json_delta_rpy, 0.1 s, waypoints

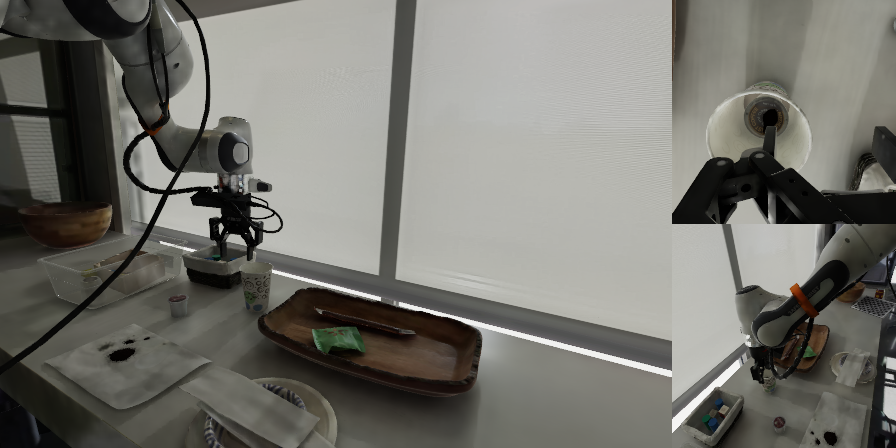R 624 197 144, -2 0 -100, -28 96 0, 72. Camera 0 -457 445, 84 48 -23, 50 -86 4

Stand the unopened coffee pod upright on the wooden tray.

{"arm": {"position": {"x": -51.1, "y": 28.0, "z": 0.0}, "rotation": {"roll": -0.1, "pitch": -1.1, "yaw": -1.5}, "grip": 0.87}}
